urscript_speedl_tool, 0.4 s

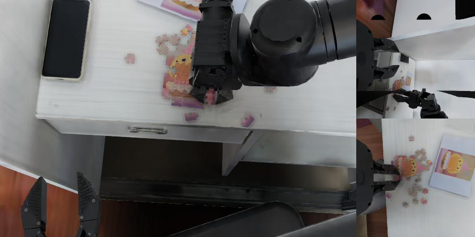R 60 780 244, 0 100 0, 99 0 -10, 19. L -171 655 69, -14 26 95, 99 2 14, 50. Camera 797, 0 97 25, 100 0 0

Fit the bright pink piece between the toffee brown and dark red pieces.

speedl(in_tool([0.002, 0.002, 0.000, 0.00, 0.00, 0.00]), a=5) # right
rq_move(180) # right
speedl(in_tool([0.000, 0.000, 0.000, 0.00, 0.00, 0.00]), a=5) # left
rq_move(137) # left
